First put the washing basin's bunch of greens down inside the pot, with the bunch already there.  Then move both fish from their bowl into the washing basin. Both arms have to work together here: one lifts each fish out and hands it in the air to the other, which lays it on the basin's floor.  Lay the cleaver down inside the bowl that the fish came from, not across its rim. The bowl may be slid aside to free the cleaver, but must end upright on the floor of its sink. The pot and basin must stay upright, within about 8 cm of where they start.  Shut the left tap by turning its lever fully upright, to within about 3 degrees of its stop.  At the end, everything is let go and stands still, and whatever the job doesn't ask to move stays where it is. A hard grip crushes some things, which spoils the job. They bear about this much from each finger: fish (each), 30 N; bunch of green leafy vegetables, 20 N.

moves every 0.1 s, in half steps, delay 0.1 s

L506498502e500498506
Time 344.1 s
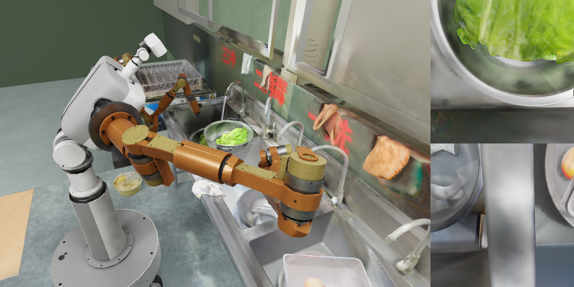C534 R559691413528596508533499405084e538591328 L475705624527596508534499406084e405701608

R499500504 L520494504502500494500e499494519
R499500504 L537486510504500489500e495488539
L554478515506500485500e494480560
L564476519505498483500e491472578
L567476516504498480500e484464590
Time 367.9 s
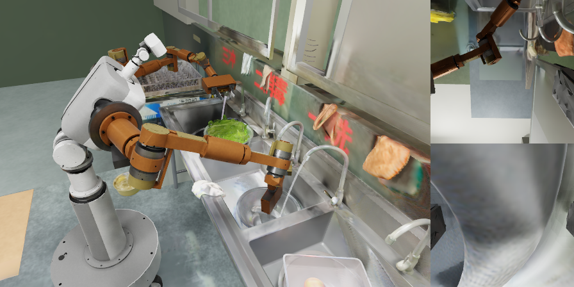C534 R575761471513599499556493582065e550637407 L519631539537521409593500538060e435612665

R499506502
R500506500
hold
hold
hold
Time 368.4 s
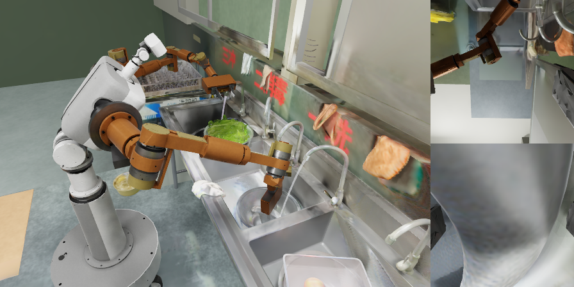C534 R575762471513599499556493582065e550638407 L519631539537521409593500538060e435612665

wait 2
R500502500500500500495
R500504500500500500495
R500506500500500500495
R500506500500500500495
R500504500500500500495
R500504500500500500495
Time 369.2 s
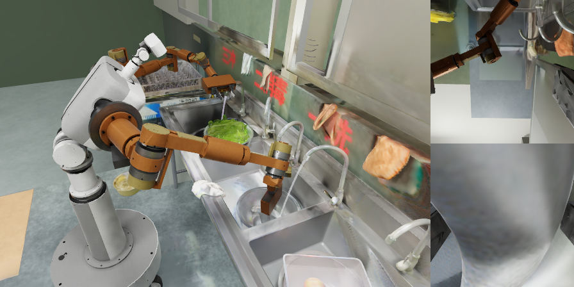C534 R575763471513599499556493582057e550638408 L519631539537521409593500538060e435612665

R499504502500500500495
R500502500500500500495
R500500500500500500495
R500502500500500500495
R500502500500500500495
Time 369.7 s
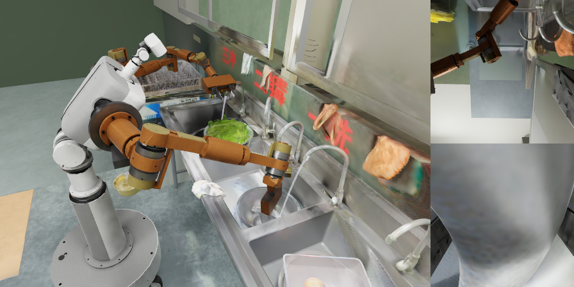C534 R575763471513599499556494583051e549639408 L519631539537521409593500538060e435612665

R500500500500500500495
hold
hold
hold
R488474497
R476448495
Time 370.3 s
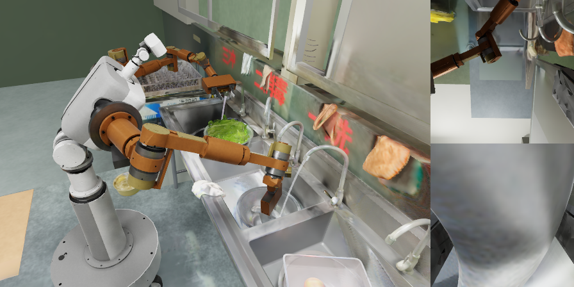C534 R574763471513599499556494583047e550637407 L519631539537521409593500538060e435612665

R467420491
R461402489
R457396494
R458398498
R458408507512506509500
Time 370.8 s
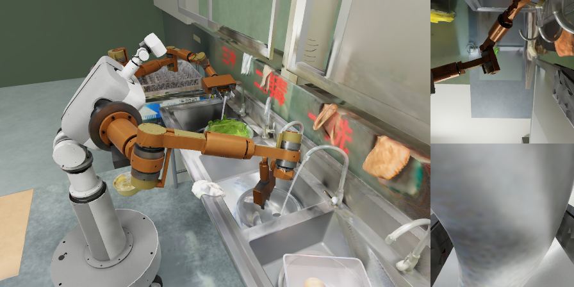C534 R562739470513599499556494583047e555622398 L519631539537521409593500538060e435612665

R459420512521512517500
R460428514524516522500
R457430522524518522500
R458430524524518522500
R456430525525518523500
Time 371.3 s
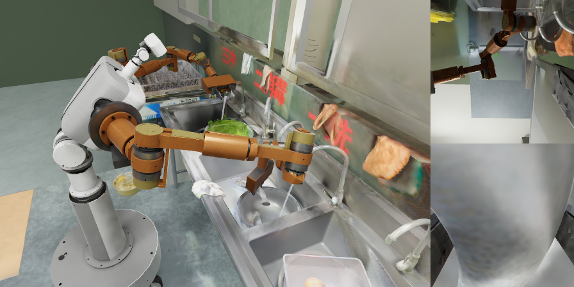C534 R550720475495598518568490572047e557614384 L519631539537521409593500538060e435612665

R456432524525518523500
R456432524524518522500
R456430525524518522500
R456430525525516523500
R456432524525516525500
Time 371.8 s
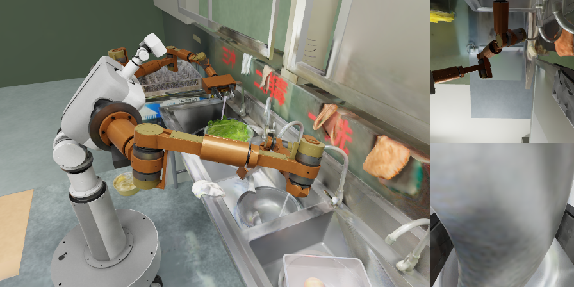C534 R538701482480588543581490558047e556613371 L519631539537521409593500538060e435612665

R457432526525518525500
R460434530524518522500
R463434533524518522500
R469436541525518523500
R473438547525516523500
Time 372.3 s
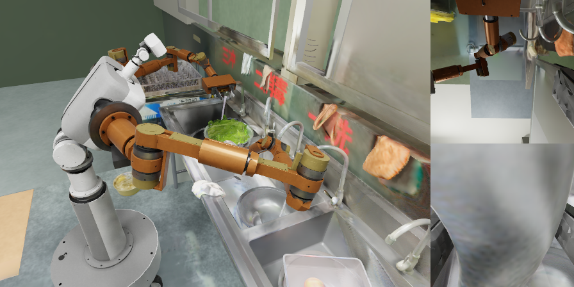C534 R527683491472571565591497542047e554614362 L519631539537521409593500538060e435612665

R481442553523516524500
R485442559523518524500
R488444564525518523500
R488444564525516523500
R488446564523516524500
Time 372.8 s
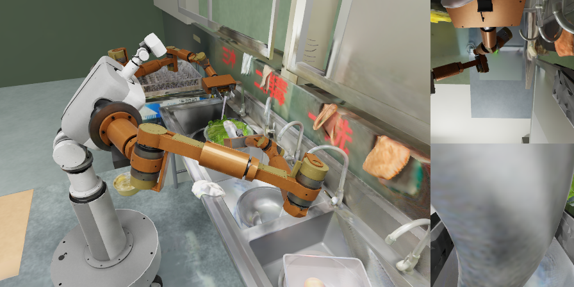C534 R524668507472548583596509528047e553621364 L519631539537521409593500538060e435612665

R490446565525518525500
R489444567525518523500
R489444567524516522500
R489444567524516522500
R490444565525516523500
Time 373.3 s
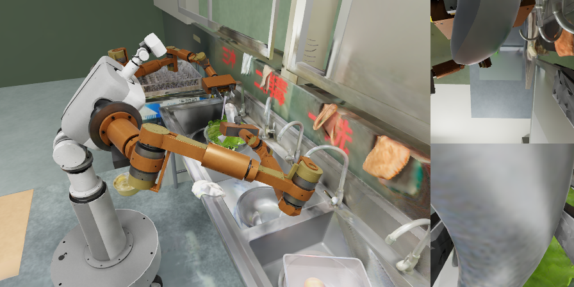C534 R521655523478525594596523517047e554628372 L519631539537521409593500538060e435612665

R489448560524516522500
R489452556522514521500
R493470534513508511500
R496492509
hold
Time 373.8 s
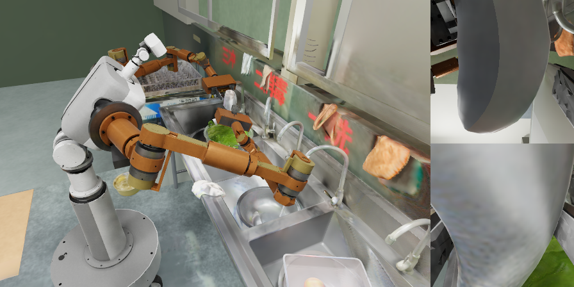C534 R518645536486506599593535511047e554632383 L519631539537521409593500538060e435612665

hold
hold
hold
R499498504 L501502496500500500512
R497496507503498499500 L503502493500500500512
R497496507504498500500e490534503 L504502491
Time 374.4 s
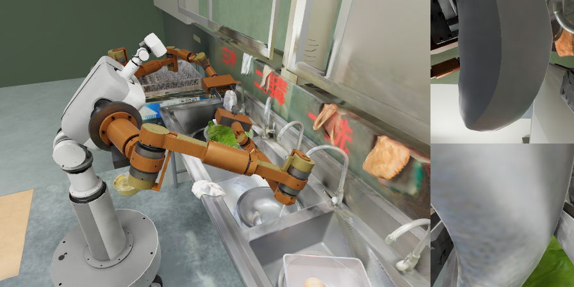C534 R519643536486505599593535512047e554633384 L519630538536521409593500537073e435612665

R498500506 L504502491
R497500507502500501500 L503502493
R497496507e492526503 L503502493e503514497
R496498505504500501500e490528503 L502502494e503516497
R497500503 L500502494
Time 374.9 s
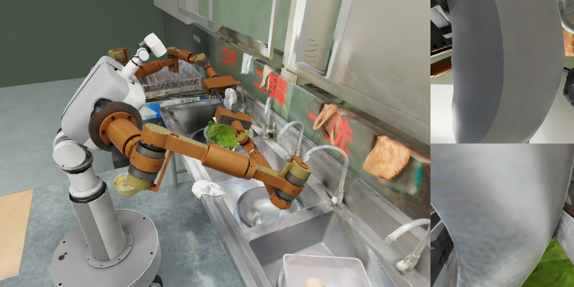C534 R518643538486502599592537513047e552638385 L520631536537521409593500538073e437613664

R499500504 L502502494
R499500504 L502502494
R499498504502500501500e493522502 L501500496
R499498504e489528500 L501500496
R497498503504500501500 L501502496
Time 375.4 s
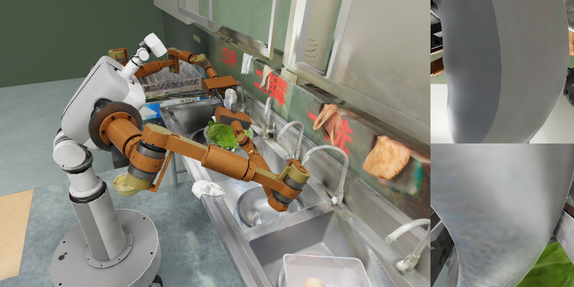C534 R518643539486501599593535513047e551641385 L521631535537521409593500538073e438614663

R497500503 L501502496
R499500504e499504504 L502500494
R499498504e499502504 L502500494
R499498504502500501500 L501502496
R496500505 L501502496
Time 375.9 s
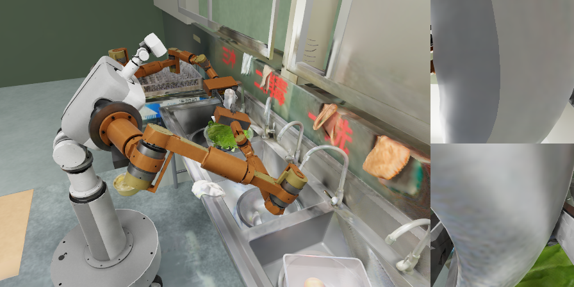C534 R517642540486499599592535514047e549645386 L521631534537521409593500537073e439614662

R497500503
hold
hold
hold
hold
Re494512500 L501500498500500500481
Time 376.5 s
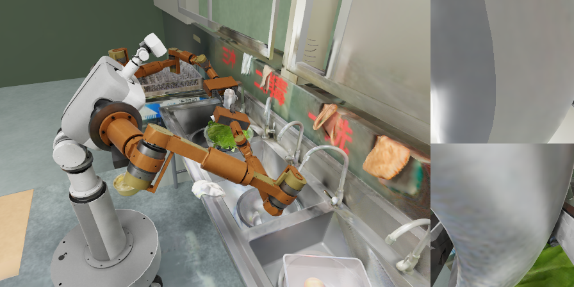C534 R517643540486499599592536514047e548647386 L521631533536521409593500537073e439614662

Re494512498 L500500500500500500481
L498500499500500500493
hold
hold
hold
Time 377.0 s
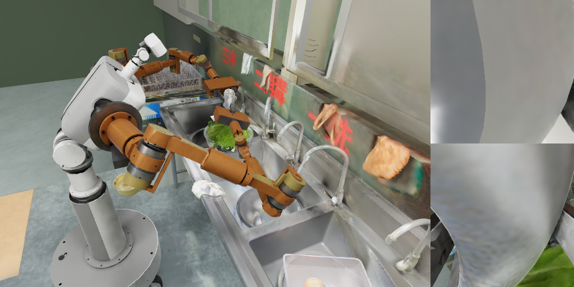C534 R517643540485499599592536514047e548648386 L522631533537521409592501538057e439614662

L500500500500500500507
hold
hold
hold
R500500500502500501530e496510499
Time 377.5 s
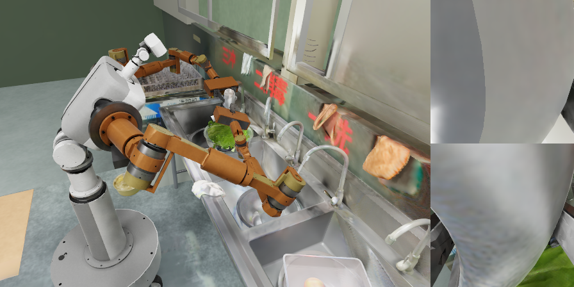C534 R517643540486499599592536514047e548648386 L522631533537521409592501538057e439614662

R500500500502500501530e496510499
R500502500500500500512
hold
hold
hold
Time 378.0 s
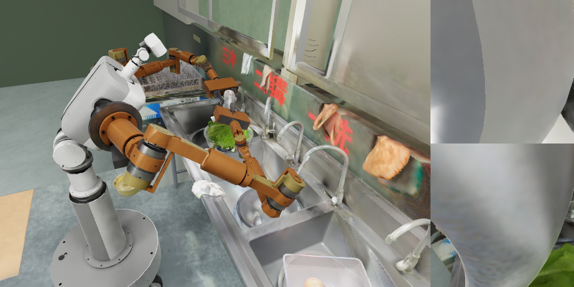C534 R517642540486497599592536514077e548649386 L522633533537522410593500538057e439614662

hold
hold
hold
hold
R500500494498498493500e504492495
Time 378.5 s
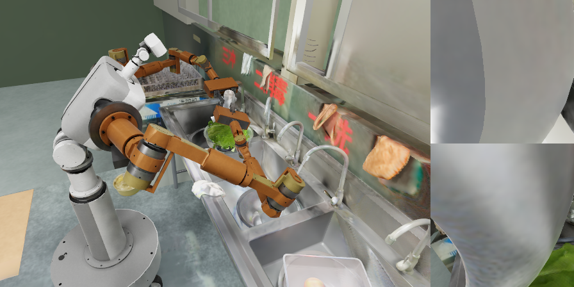C534 R517642540486497599592536514077e548648386 L522633533537522410593500538057e439614662

R497502480496494477500e514470480
R499506459495492457500e522444461
R504516435492488439500e526420439
R518528417486488426500e526400422
R535538400482488420500e518388410
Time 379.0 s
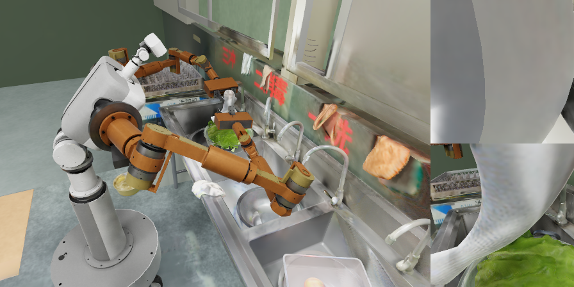C534 R517646527479512597597496522077e552633374 L522633533537522410593500538057e439614662

R554546384478488414500e504388398
R570550373477492418500e491394393
R583548371476496424500e477406394
R583542376474498434500e470422402
R576530390478500446500e467440416
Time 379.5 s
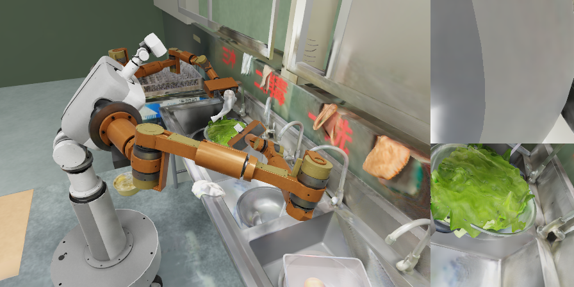C534 R535659495492546589571440537077e550609350 L522633533537522410593500538057e439614662

R561520417483502461500e471460437
R537510450490502477500e480478462
R514502480497500490500e493492484
R502500494
hold
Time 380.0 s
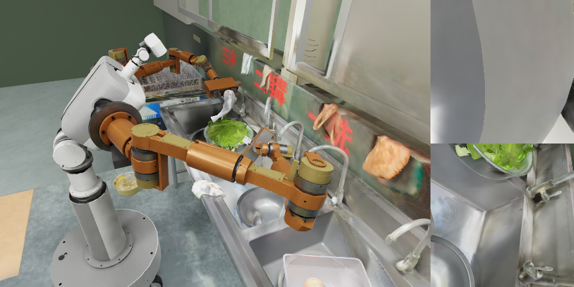C534 R543662483502553584558430542077e546602339 L522633533537522410593500538057e439614662

hold
hold
L490504515506502496500e487498510
L464516554518506486500e450498534
L430536606534512475500e404502559
L405554648548516465500e362504572
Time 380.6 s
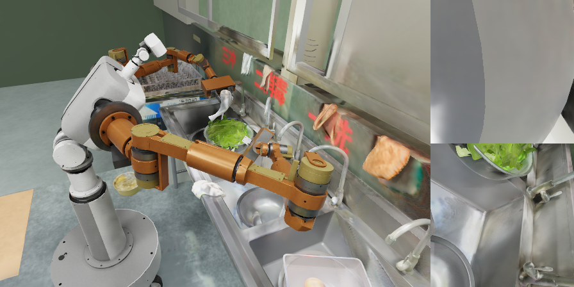C534 R543662483502553585558430543077e546601339 L513636544534530411594486532057e427614668

L391568674560516463500e337502569
L387576683566512470500e327502557
L394572675563508476500e337502537
L413556644552506484500e365500520
L443534589531504493500e417500508
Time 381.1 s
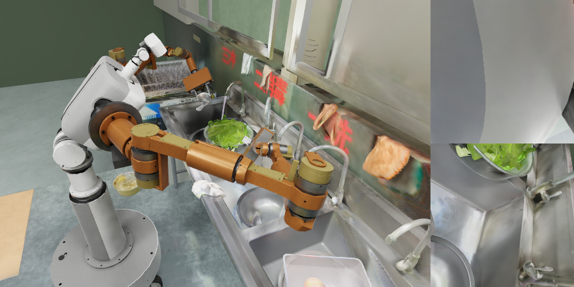C534 R543662483502553585558430543077e546601339 L488653584536563431589454504057e394614680

L477512536512500496500e467500502
L495502507
L500500500
hold
hold
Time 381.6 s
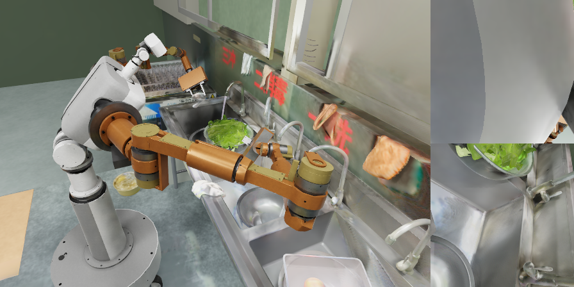C534 R543662483502553585558430543077e546601339 L483655592537568437587452499057e386614681

L507514503504502500500e511500500
L529554514512508496500e533502498
L552608527524516494500e561504494
L563662538537524493500e586508489
L558706544549536491500e605516479
L541736553557548492500e617524471
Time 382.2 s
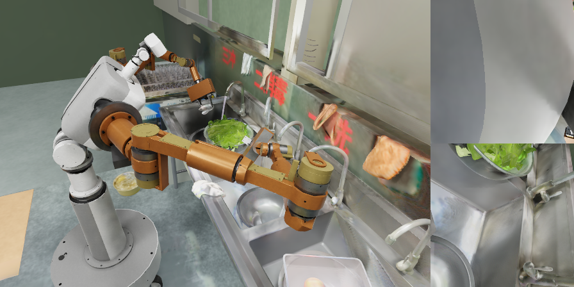C534 R543662483502553585558430543077e546601339 L494681599533579448582449475057e398615679

L520750559562560494500e621530460
L498744564564572495500e618536452
L482724568562580496500e607540446
L472690564554582500500e592540446
L470648555544574502500e574536448
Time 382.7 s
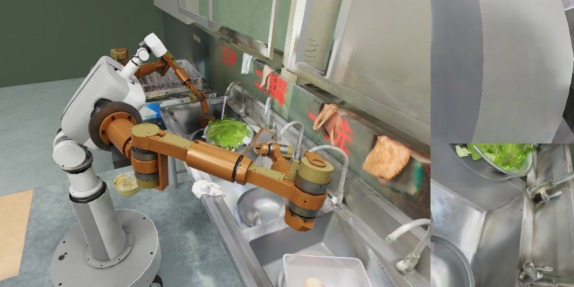C534 R543662483502553585558430543077e546601339 L494749618515598488533483407057e428624668

L475606542533558504500e555530459
L485560526519536501500e532518474
L494522510506512500500e510506491
L499504502
hold
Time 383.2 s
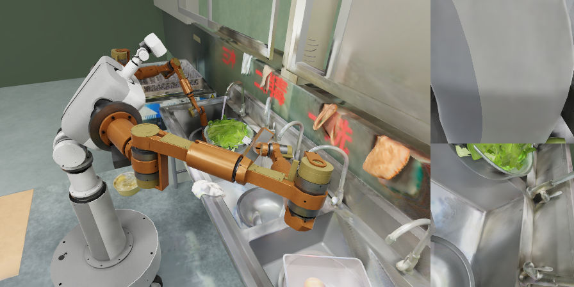C534 R543662483502553585558430543077e546601339 L491762623512599498506497400056e437629661

hold
hold
L497500507502502501500e497500501
L495500517504502500500e494498504
L494500521e494498504
L497500512e497498503
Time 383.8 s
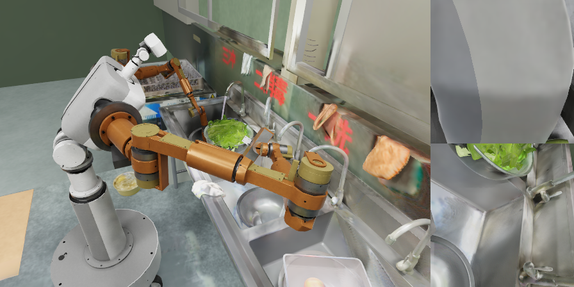C534 R543662483502553585558430543077e546601339 L491762624513599499505499400056e437629661

L499502504
hold
hold
hold
L500500500502500501519
L500500500502500501519
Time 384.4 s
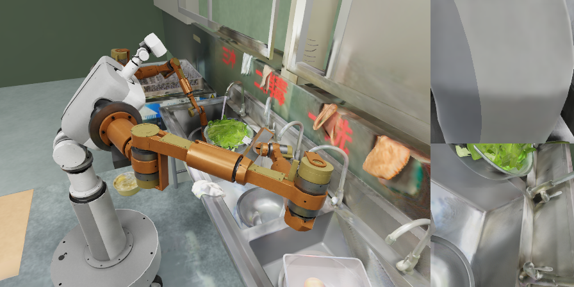C534 R543662483502553585558430543077e546601339 L491762626512599501505500400070e437629661

L500500500500502500506
hold
hold
hold
L496470499
L492440499
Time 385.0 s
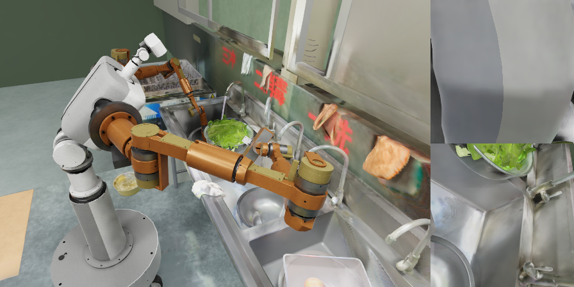C534 R543662483502553585558430543077e546601339 L490761626512599501504501400076e435626663

L491416494497496503500
L493402486493492506500
L494400476486484509500
L495404470479478515500
L494406467478476517500
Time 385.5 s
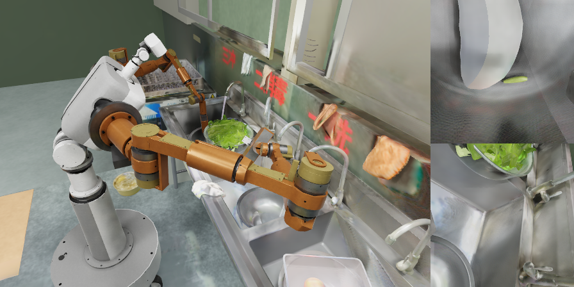C534 R543662483502553585558430543077e546601339 L487737622504600492516492402076e430615668

L495408464476476516500
L495410464476476516500
L495408464478476517500
L495408464478476517500
L495408464478476517500
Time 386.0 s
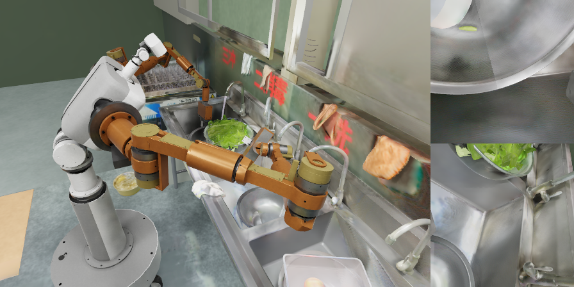C534 R543662483502553585558430543077e546601339 L485713611491595471540476411076e427607670

L496410462476478516500
L499410459476478516500
L505416455478476517500
L509420450478476517500
L516426444478478517500
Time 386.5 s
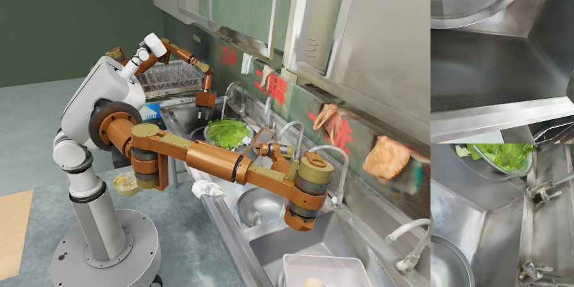C534 R543662483502553585558430543077e546601339 L485691600485585449563468429076e425602671

L522430440476478516500
L528434436476476516500
L530436434477476519500
L532436431478478517500
L532438431478478517500
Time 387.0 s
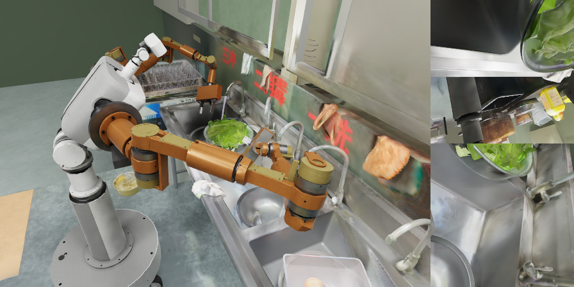C534 R543662483502553585558430543077e546601339 L492673583486569429582468452076e429600669

L532438431478478517500
L532438431478476517500
L532438431476476516500e511526494
L532438431476478516500e510536495
L530442430477478519500
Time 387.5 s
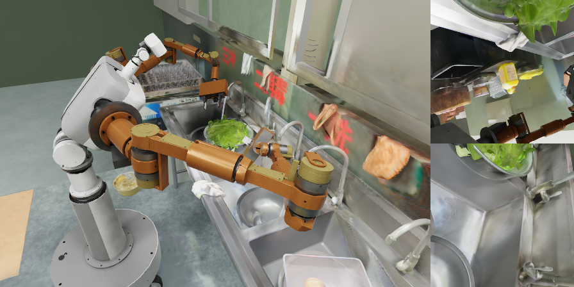C534 R543662483502553585558430543077e546601339 L500656565493551414594475478076e433602666

L530440430477478519500
L531438433476476516500e511526494
L531438433476476516500e509536493
L529442432478478517500
L530442430478478517500
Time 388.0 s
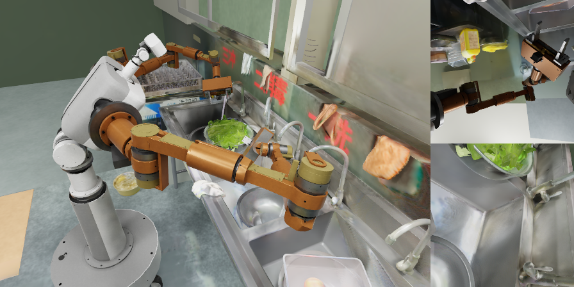C534 R543662483502553585558430543077e546601339 L509642549506533406599488502076e436607665

L527444437479480515500e516526487
L524450445482482514500e515532489
L512476470491490507500
L501496492
hold
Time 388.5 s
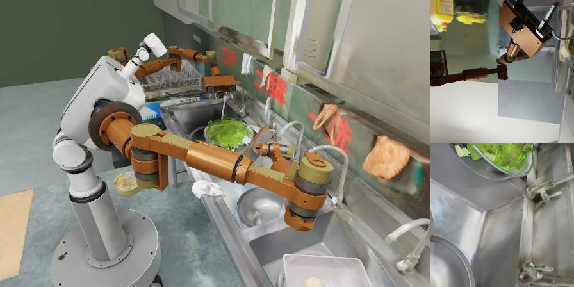C534 R543662483502553585558430543077e546602340 L514630536516521404599500517076e439611662

hold
hold
R504518501495502502500e505502510
R513564501481506510500e515508532
R523624496465512518500e528516560
R527674485449518525500e536528587
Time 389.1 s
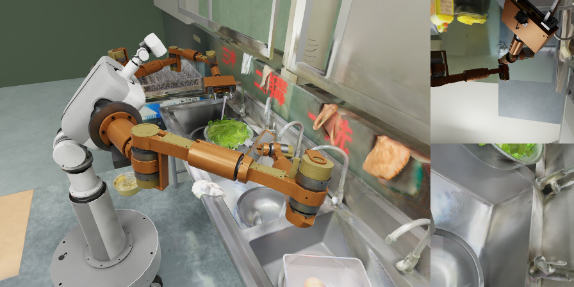C534 R546671483503561579563438546077e548603345 L514630536516521404599500517076e439611662

R527706470438524527500e539538608
R523718453430530524500e535548623
R519714436427534516500e525558632
R512694425428536508500e514562634
R508664419433536501500e503564630
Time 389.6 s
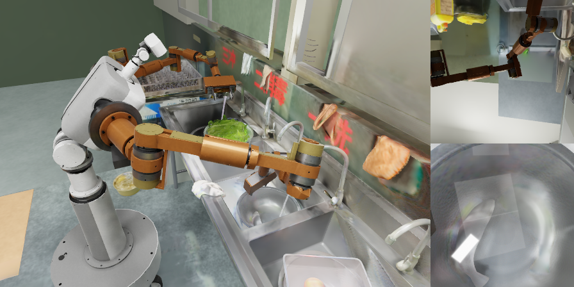C534 R554730467503597523588487546077e556615376 L514630536516521404599500517076e439611662

R508628426439534495500e492562617
R505592438450528491500e486554600
R500560457462520492500e485542576
R499532476479512494500e489526545
R499512491493504497500e495510517
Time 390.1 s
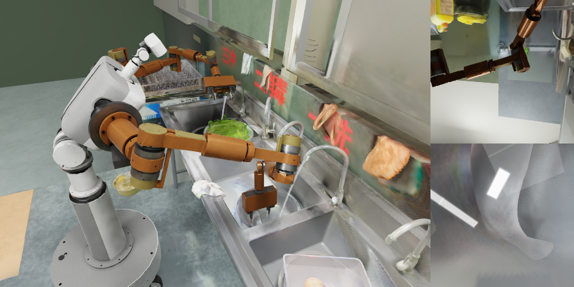C534 R555751453509598481596496527077e554627399 L514630536516521404599500517076e439611662

hold
hold
hold
hold
R500512500498500499474
R500522500496500499474
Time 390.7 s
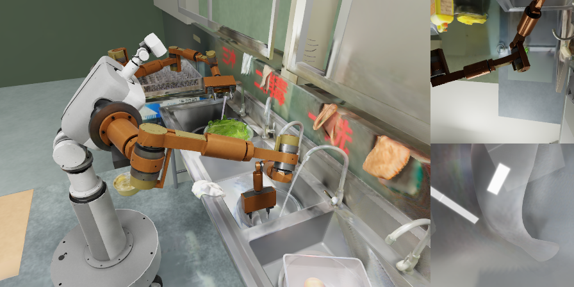C534 R555752452509598480596496527069e554628401 L514630536516521404599500517076e439611662

R499524497496500499490
R498520499
R500520500497500501500
R500516500
R504512500498498499500
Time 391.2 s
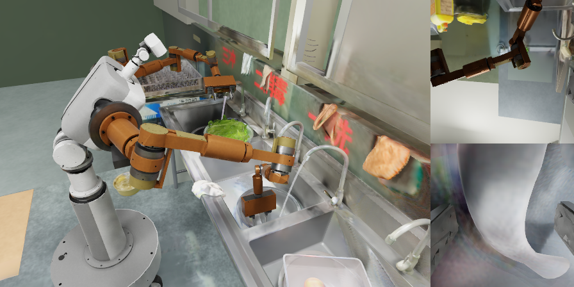C534 R556757451510597477596496527052e553632404 L514630536516521404599500517076e439611662

R506512500499494497500
R506510502499494497500
R506510502500494500500
R504506501
R504504501501496498500
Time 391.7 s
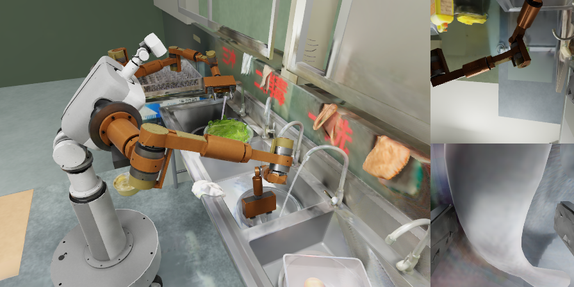C534 R557760452512597477595496531052e552633405 L514630536516521404599500517076e439611662

R506504502
R506504500500494500500
R506504500500494500500
R506504502501496498500
R506504502501496498500
